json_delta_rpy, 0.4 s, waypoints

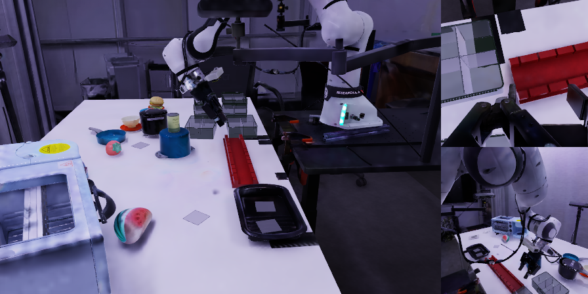R 430 -22 87, -57 16 -80, 22 97 4, 62. Camera 500 1313 534, -4 -92 -38, -100 5 0

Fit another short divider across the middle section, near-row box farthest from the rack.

{"arm": {"position": {"x": 23.1, "y": 168.7, "z": 0.1}, "rotation": {"roll": -4.5, "pitch": -13.8, "yaw": -10.4}}}
